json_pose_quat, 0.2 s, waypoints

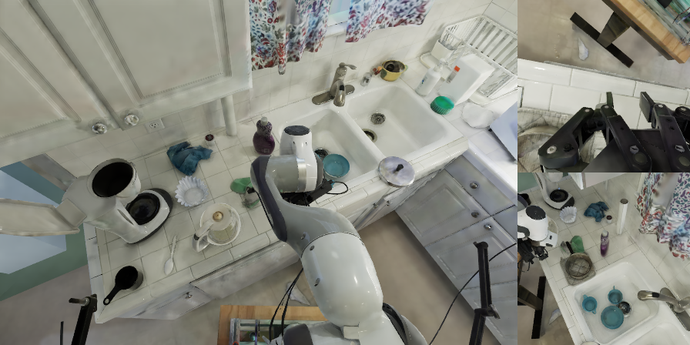R 407 47 353, -29 -1 -96, -60 78 17, 35. Camera 67 134 1205, 51 2 -86, 2 -100 -1
{"arm": {"position": [0.407, 0.047, 0.353], "rotation": [0.138, 0.329, -0.933, -0.043], "gripper": 0.035}}

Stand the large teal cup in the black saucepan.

{"arm": {"position": [0.451, 0.015, 0.337], "rotation": [0.145, 0.378, -0.913, -0.046]}}
